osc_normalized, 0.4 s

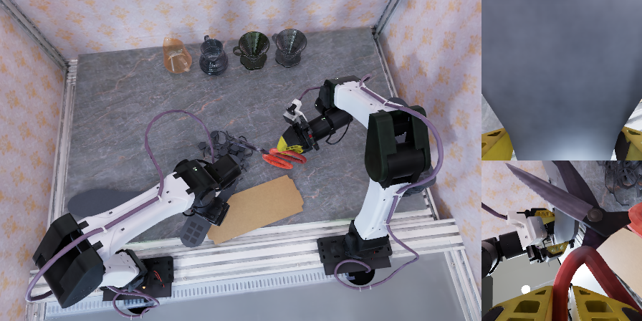R 268 -129 149, -30 90 -31, -11 -35 -93, 10. L 141 95 88, -5 5 -100, -55 -83 -1, 66. Camera -4 3 878, 33 -2 -94, -11 -99 -2

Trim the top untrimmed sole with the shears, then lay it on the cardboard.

[0.058, -0.142, 0.095, -0.143, -0.382, 0.011, 1.00, 0.006, -0.149, -0.033, 0.014, 0.004, -0.248, 0.46]
